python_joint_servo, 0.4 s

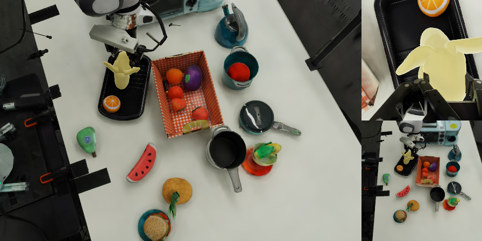R joints 57 35 -41 -111 15 118 -38, 511 141 66, -27 -24 -93, -72 70 3, 50. Camera 499 -375 963, 12 27 -95, 92 -39 0
arm.servo_j([0.990, 0.603, -0.719, -1.931, 0.263, 2.059, -0.660])
arm.gripper.move(0.050)

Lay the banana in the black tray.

arm.servo_j([0.965, 0.640, -0.698, -1.926, 0.290, 2.093, -0.681])
arm.gripper.move(0.070)
